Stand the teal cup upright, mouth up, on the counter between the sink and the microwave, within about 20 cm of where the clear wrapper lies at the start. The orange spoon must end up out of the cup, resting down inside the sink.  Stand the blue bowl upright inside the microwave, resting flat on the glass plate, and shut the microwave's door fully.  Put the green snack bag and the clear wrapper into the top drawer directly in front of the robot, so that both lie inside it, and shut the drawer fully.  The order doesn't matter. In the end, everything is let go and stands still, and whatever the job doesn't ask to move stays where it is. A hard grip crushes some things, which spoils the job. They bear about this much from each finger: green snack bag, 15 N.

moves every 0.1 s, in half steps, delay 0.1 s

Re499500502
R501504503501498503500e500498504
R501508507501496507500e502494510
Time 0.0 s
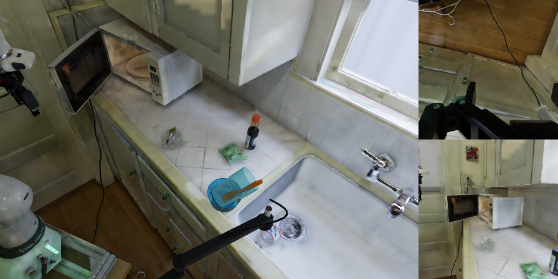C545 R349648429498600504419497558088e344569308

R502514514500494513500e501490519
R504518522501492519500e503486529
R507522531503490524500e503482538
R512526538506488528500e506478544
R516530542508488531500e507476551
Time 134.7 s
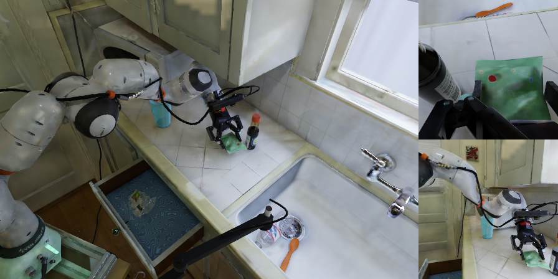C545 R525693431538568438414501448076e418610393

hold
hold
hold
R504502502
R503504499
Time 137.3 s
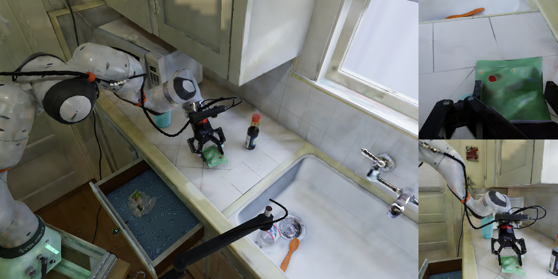C545 R504695414537565434414497449076e409589384

R423486426507490495500
R414486419509488496500
R427486433507490495500
R422484430509488496500
R418486428513486498500
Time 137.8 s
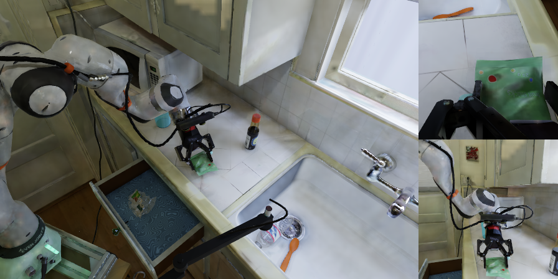C545 R494694405539567437416498446076e401578377

R408488421514486498500
R423488431512488499500
R420486429512488499500
R415486429513486498500
R407490422514486498500
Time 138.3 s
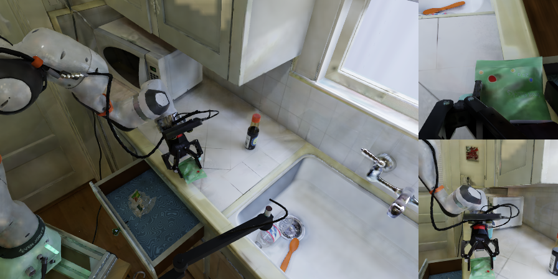C545 R484693396541572444419500442076e392569368

R421490434513488498500
R417490430513488498500
R413490430514488498500
R405492423515486501500
R419492435512488499500
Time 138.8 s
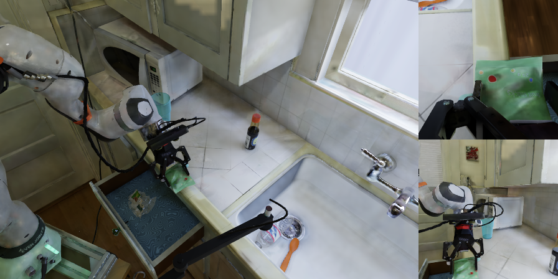C545 R473692387542576451422503438076e381563360

R419504435512488499500
R417516434511486501500
R413530430512486502500
R422554437511488501500
R436574451511492501500
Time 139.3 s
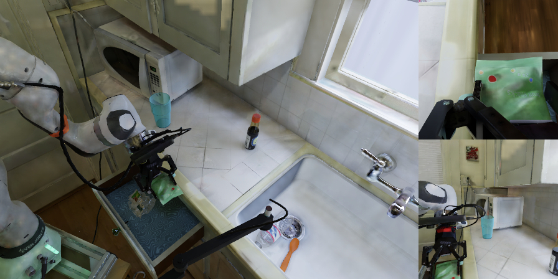C545 R464695377544579457426505433076e374560354

R444592464509494500500
R457604475508496502500
R464614483506498501500
R470620489505500503500
R476594494505500503500
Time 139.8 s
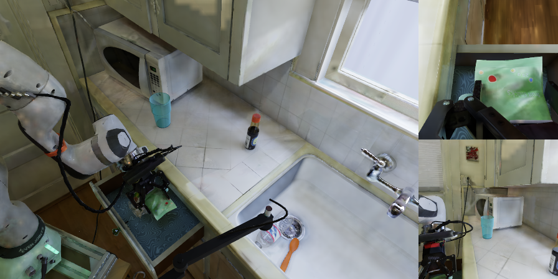C545 R459710372546579459428507431076e380562356

R483594498507500504500
R487596500507500504500
R486606497507500504500
R483588498507500504500
R482594500506500505500
